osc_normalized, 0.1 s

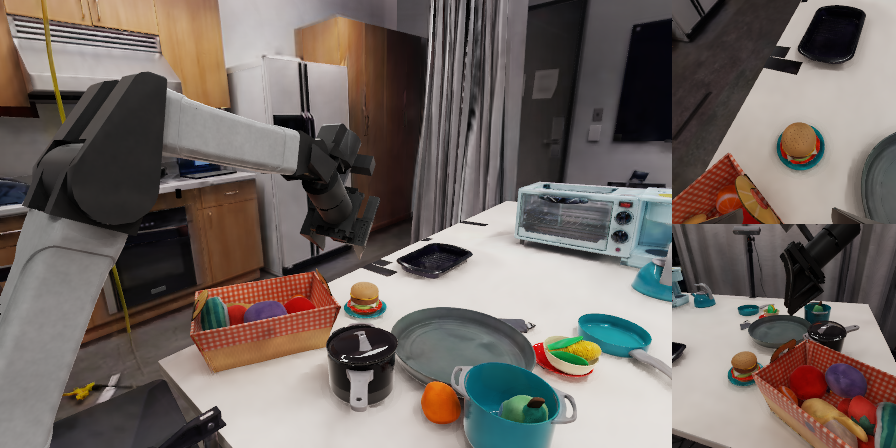R 522 185 195, 63 44 -64, 47 -87 -13, 74. Camera 120 -319 423, 59 76 -26, 78 -62 -4

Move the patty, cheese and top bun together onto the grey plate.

[0.059, -0.020, -0.032, 0.033, -0.042, 0.095, -1.00]
